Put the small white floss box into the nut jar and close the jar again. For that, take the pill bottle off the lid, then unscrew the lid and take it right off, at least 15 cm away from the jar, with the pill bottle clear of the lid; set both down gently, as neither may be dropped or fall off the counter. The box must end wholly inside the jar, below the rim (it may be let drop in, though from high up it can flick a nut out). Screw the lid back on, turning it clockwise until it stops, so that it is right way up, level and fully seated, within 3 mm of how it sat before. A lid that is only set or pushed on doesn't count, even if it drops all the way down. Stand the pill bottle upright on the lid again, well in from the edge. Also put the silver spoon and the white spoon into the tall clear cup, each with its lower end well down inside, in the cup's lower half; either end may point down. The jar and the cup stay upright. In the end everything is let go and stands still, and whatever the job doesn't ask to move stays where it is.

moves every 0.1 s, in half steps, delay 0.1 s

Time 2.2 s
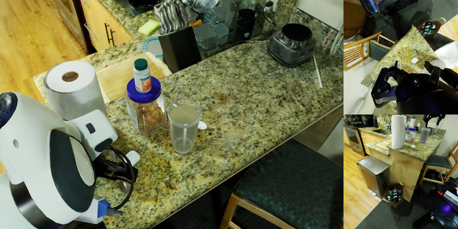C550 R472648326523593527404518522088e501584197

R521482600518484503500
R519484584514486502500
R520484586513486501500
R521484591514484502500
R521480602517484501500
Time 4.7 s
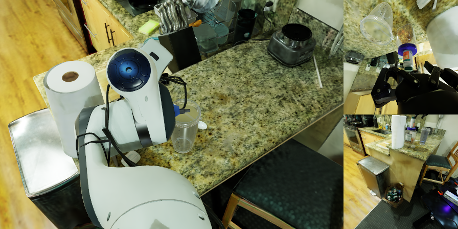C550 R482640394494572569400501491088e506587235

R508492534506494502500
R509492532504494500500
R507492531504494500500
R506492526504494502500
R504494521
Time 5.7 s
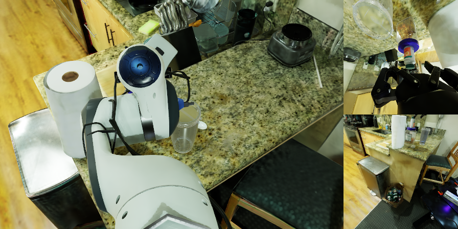C550 R483639400491570571401500487088e506588239

R502498505
hold
hold
hold
hold
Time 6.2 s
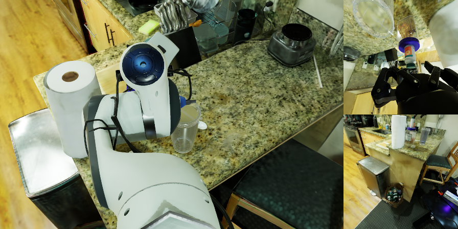C550 R484639401490569571401500487088e506589240

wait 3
R491516522
R481532546
R481532546
R482542560
R483548567
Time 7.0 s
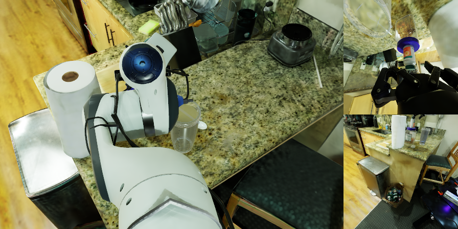C550 R482642404489570571401499485088e507591244

R485550567
R487550568
R492536551502506496500
R494518534502506496500
R498504521503506497500
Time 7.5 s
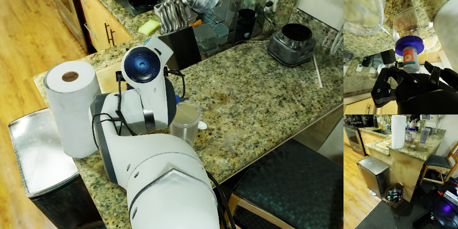C550 R480652414489570570401499485088e507596254

R498494510503506497500
R500494504503506497500
R501496503501506498460
R499500502501504498460
R500500500500502500460
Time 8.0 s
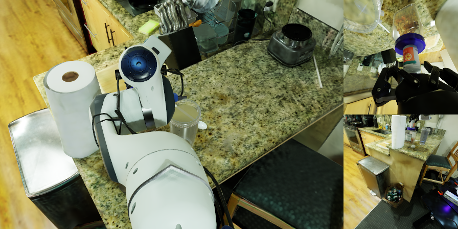C550 R479651415490570571401500486075e506597256

R502502501500502500460
R502502501500502500462
R502502501500500500471
R500502500500500500476
R500502500500500500476
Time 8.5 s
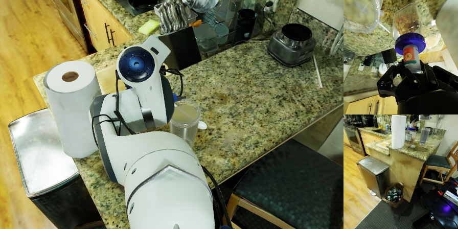C550 R479651415491569571401500487051e506597256

R500502500500500500476
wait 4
R500462500
R500422500
R501424498
R499440493
R496466488
R495484485494498500490
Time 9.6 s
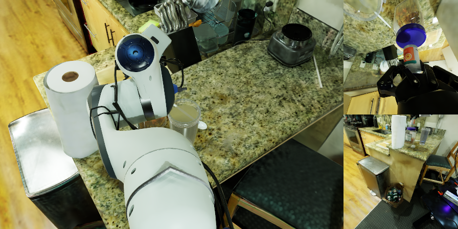C550 R480643417492568573401501488051e506597256

R495490485494498500490
R495490485494498500490
R495488487
R496490488
R499494491
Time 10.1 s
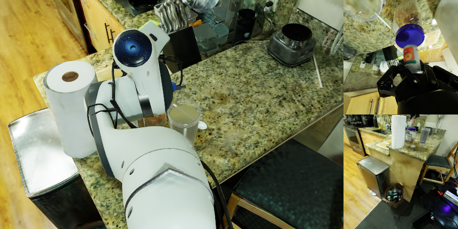C550 R479642416492569572401501488051e506597255

R502498494
R503502497
R504504500
R503506499
R500504500
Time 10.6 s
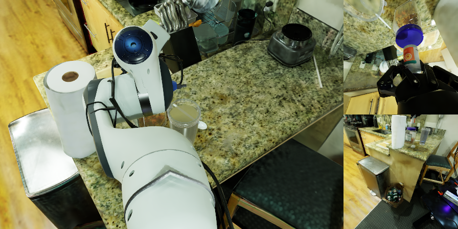C550 R480641416492570571401501488051e506596255

R498504499
R498504499
R498504499
hold
hold
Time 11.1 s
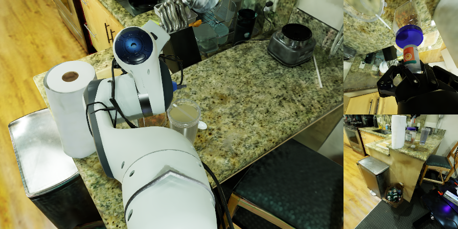C550 R479642415492570571401501487051e506596254

hold
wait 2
R499504471502498501490
R496510442
R496514416502496501490
R497510423
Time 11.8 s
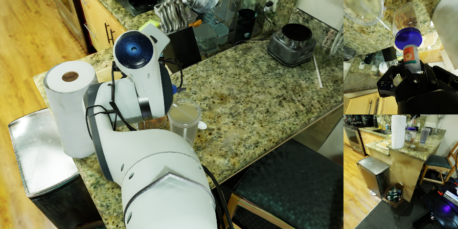C550 R479643413491570571401500487051e506595252

R500508411
R500510405503496499490
R500512396
R503510415
R507516414503498499490
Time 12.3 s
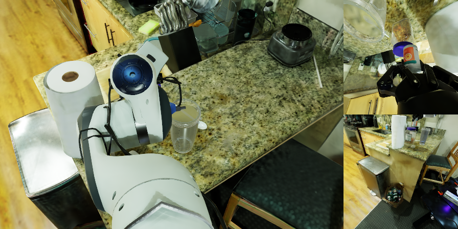C550 R477646399489570570401500484051e506589241

R508520412503496499490
R510524413
R519540417
R527550425
R530554437
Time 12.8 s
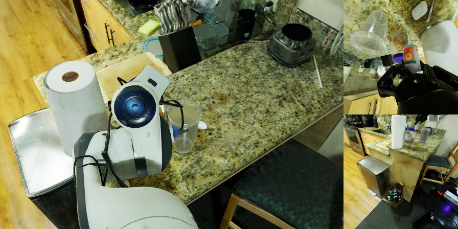C550 R478653383487571570402500482051e505585229

R537562448504504500490
R539566458504506500490
R542570466504506500490
R531548476504506500490
R533546479504506500490
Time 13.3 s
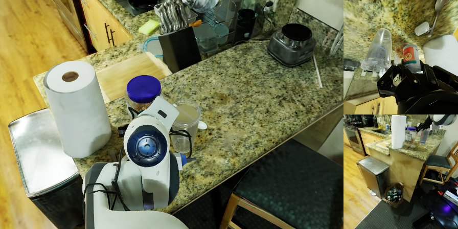C550 R484667375489571570401500484051e505585226

R531550483504506500490
R534562480504506500490
R524548488504504500490
R521554491504504502490
R517552496503506503490
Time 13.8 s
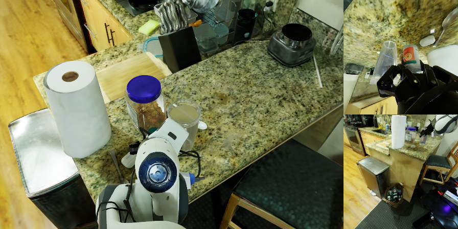C550 R491678370492571570401502487051e506585227

R516552498505506504490
R512540503505504504490
R507534505504504502490
R502528510
R498524510
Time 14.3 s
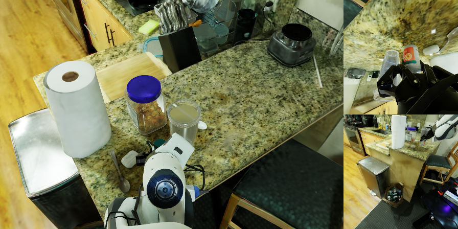C550 R495689367493571570401500490051e506586232

R495520513
R495516513
R498514514
R498512514
R498512516
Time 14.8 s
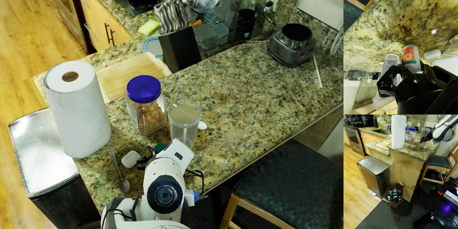C550 R494693367493571570401500490051e506587234

R498512516
R496506516
R496502516
R496500514
R496500514
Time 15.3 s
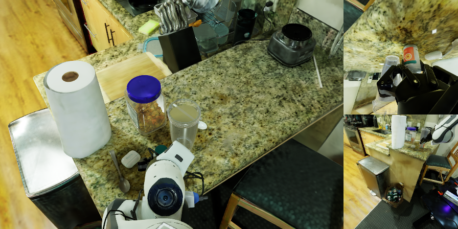C550 R495695367493571570400500490051e506587236

R496500514504500500525
R496500514504500500525
R495500513503498499525
R495500511502498501516
R496498509502500501507
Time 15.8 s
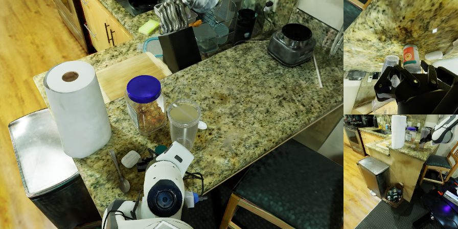C550 R494695367493570571400501490072e506588237

R499496508
R500498506
R498498504
hold
hold
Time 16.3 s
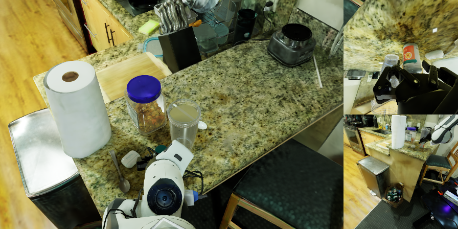C550 R494694369493569572401501490076e506588238

hold
hold
hold
hold
hold
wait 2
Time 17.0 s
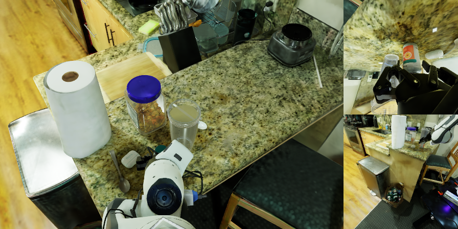C550 R494694369493569572400500490076e506588237

R502464475
R502428449498498499500
R493394449496496498500
R482372449494494500500
R467362475490492498500
R456364501488492497500
R449366529489490495460
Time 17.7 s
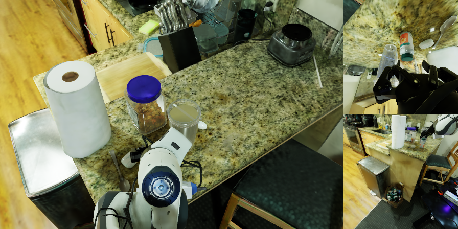C550 R490676366491570571401499488076e506584224

R447372549489490495460
R453388567487496495460
R458402580485500494460
R474436593485504494460
R486466607483506495460
